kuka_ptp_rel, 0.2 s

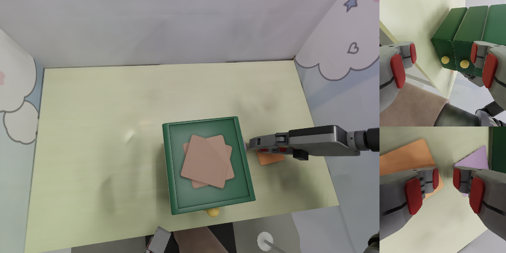R joints -84 103 -110 123 11 -116 43, 359 -221 19, 14 42 -90, 27 85 44, 38. L joints -94 -93 -74 -92 27 147 121, 139 136 91, 75 -50 -44, 36 -24 90, 106. Camera 285 102 629, 26 -14 -95, -11 -99 12

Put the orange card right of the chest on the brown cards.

R: PTP_REL {A1 0.11, A2 -1.71, A3 2.45, A4 -0.08, A5 6.02, A6 -0.39, A7 -5.00}
L: GRIP(105.8)
